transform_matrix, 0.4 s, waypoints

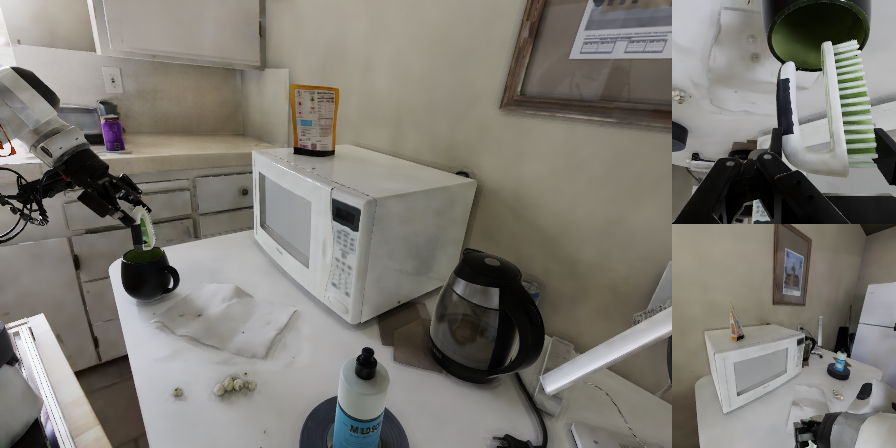R 302 245 203, 45 -50 -74, 73 68 -1, 66. Camera 65 -519 502, 71 59 -38, 66 -75 8
matrix: -0.509 0.733 0.451 0.302 0.536 0.680 -0.501 0.245 -0.674 -0.013 -0.739 0.203; gripper: 0.066

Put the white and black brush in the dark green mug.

matrix: -0.515 0.737 0.437 0.305 0.547 0.675 -0.495 0.250 -0.660 -0.017 -0.751 0.165; gripper: 0.027
